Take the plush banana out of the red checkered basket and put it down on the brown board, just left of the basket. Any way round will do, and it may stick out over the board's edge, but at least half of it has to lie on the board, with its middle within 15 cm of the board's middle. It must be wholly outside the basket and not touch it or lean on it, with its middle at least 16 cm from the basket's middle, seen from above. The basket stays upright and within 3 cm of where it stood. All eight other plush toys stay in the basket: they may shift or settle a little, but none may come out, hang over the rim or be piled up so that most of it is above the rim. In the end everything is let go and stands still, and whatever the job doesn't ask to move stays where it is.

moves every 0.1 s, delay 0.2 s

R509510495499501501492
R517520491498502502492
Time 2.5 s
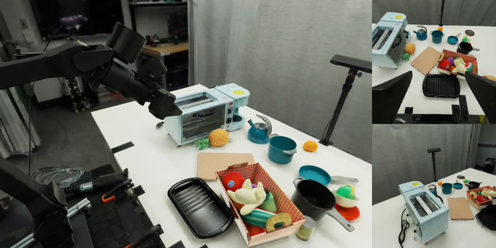C530 R487564385565564541554499416087

R526532486496504503500
R532539483495506505500
R535543481494507506500
R534542482493508507500
R534542483492508507500
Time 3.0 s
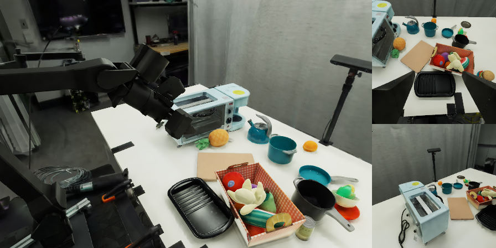C530 R498578379564570533548497413078

R535542484493508506500
R535542485493508506500
R535542486493507506500
R534542490495505505500
R533542491496504503500
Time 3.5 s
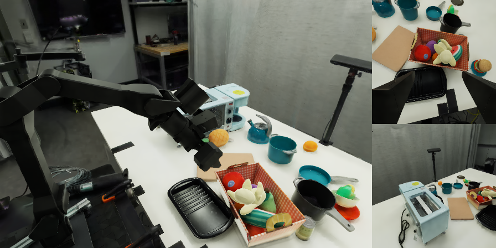C530 R515600371557580515537491408078

R526533496498503501500
R521525499
R511513500
R504504500
hold
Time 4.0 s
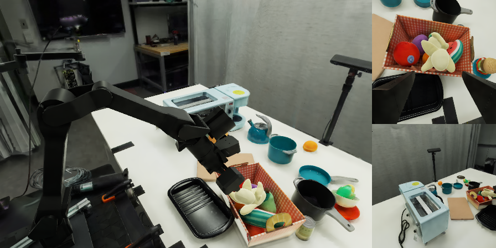C530 R527617368554584508533488406078

R500498501
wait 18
R506509499
R512517499500500498500
R516524499
R517524500500500497500
R516522501
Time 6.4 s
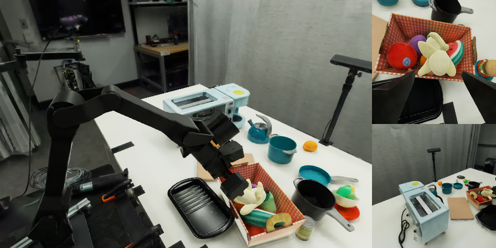C530 R531622368556583508532487406078

R514519502
R511514501
R508510500
R504506501500500500494
R502503500500500500494
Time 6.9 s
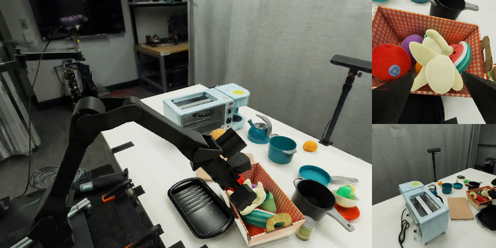C530 R537632368557582508532486406078

R501501500500500500488
R501500500500500500488
R501500500500500500488
R501500500500500500488
R500501500500500500488
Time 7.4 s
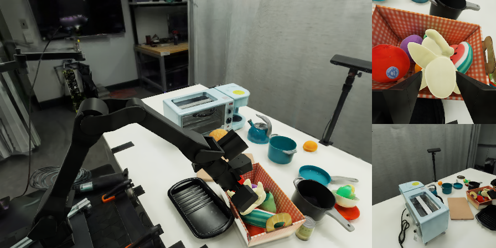C530 R538633368558581508532486406055

R500501499500500500488
R500500500500500500494
R500500500500500500488
R499500500500500500488
R500500499500500500494
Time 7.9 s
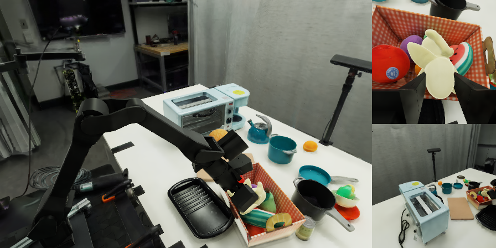C530 R538633368558581508532486406037

R500500500500500500488
R500499500500500500494
R500488500500500500494
R500477500500500500494
R499462508500499499504
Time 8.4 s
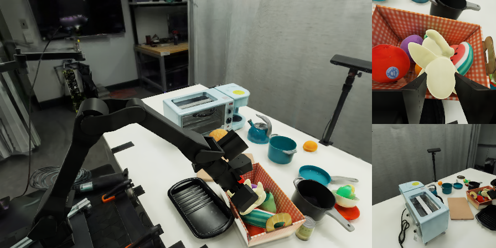C530 R538633368557582508532486406034

R499451515
R495458534502498498500
R493468547502497497500
R492482557502496496500
R492488560503495495500
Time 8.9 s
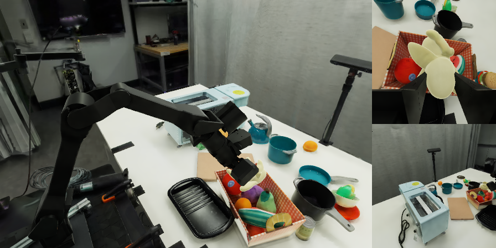C530 R537614377559580510534487407034

R492496560503495495500
R492498560503495495500
R492503561503494495500
R492506560503494495500
R492511560503495495500
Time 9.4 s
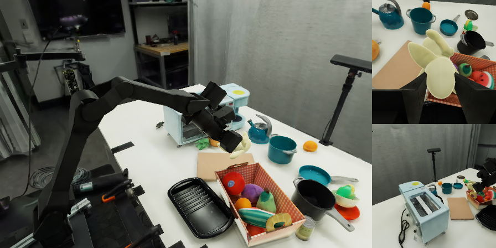C530 R533610408564574519542487410034

R492515558502496495500
R493528551502496496500
R494539544502496496500
R497549527501498498500
R499552515
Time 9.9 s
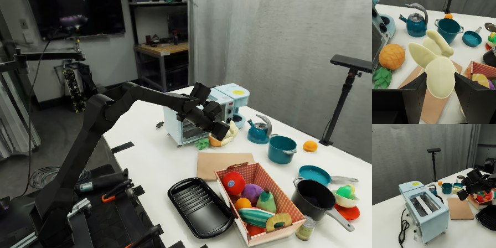C530 R530620436568568528549487414034

R500544505
R500534501
R500516500
R500505500
hold
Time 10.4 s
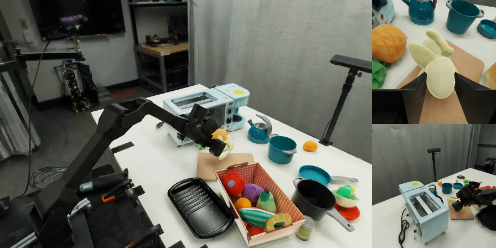C530 R529641441568567529549487414034

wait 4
R500508500
R501514500
R500519500
R499518500
R499513500
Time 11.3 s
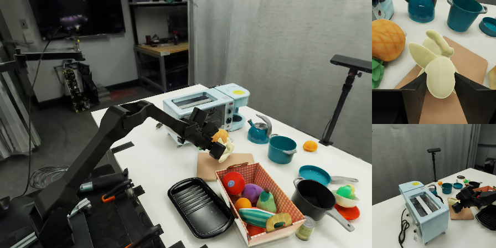C530 R529645441568567529549487414034

R500512499
R499507500
R500502499
hold
hold
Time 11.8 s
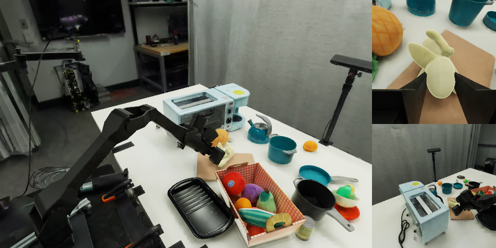C530 R529650441568567529549487414034

R500502499
hold
R500501499499500500540
R499500500500500500540
R499500499500500500528
R499499499500500500506
R494492499
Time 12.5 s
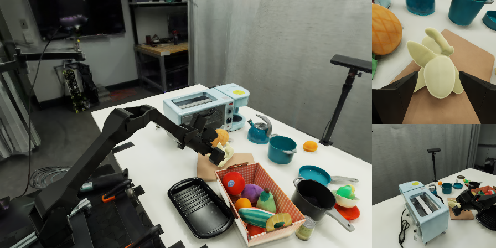C530 R529650440568567529549487414072

R489488496
R482475493
R478465491
R478455492
R479450492
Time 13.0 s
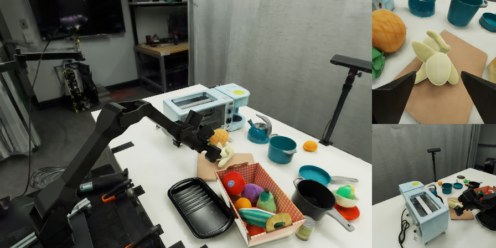C530 R524643438568567529549487414075

R484446494
R487446495
R492454496
R495462497
R497479500
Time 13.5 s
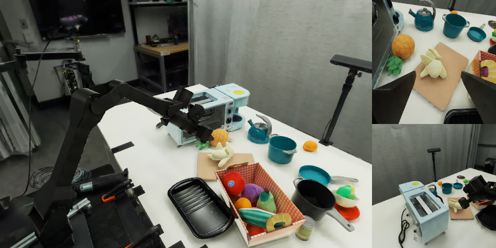C530 R515618435568567529549487414075

R499493500
hold
hold
hold
hold
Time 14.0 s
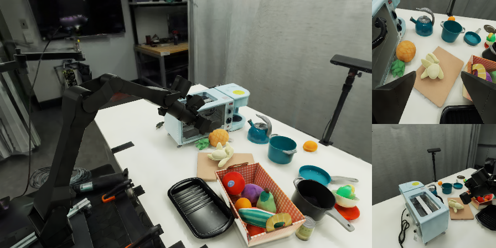C530 R515611435568567529549487414075

hold
hold
hold
hold
hold
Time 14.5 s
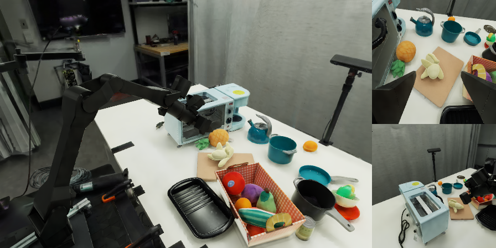C530 R515611435568567529549487414075

hold
hold
hold
hold
hold
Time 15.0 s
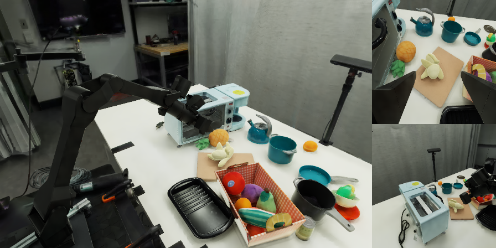C530 R515611435568567529549487414075

done
